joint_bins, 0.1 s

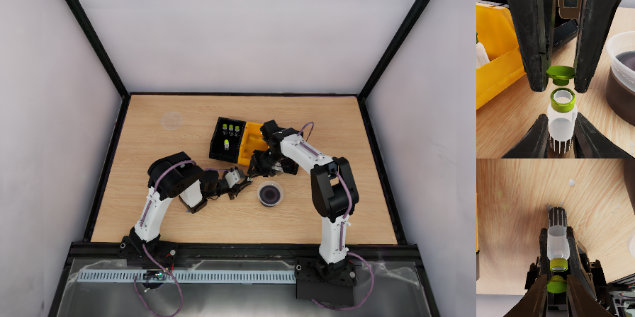R joints 30 117 87 -54 -33 100, 305 -25 76, -20 51 -84, -93 -36 0, 15. L joints -37 127 31 80 23 6, 299 -16 31, 45 -86 -24, -89 -46 0, 17. Camera -133 -22 968, 49 5 -87, 11 -99 0

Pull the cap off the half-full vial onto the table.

128 129 129 127 128 128 0 128 125 128 124 128 128 0
